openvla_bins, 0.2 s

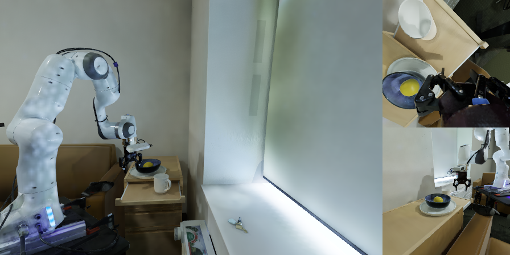R -366 270 1220, 3 99 13, -71 11 -69, 79. Camera 516, 0 -99 -13

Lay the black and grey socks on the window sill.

105 128 129 127 100 125 255
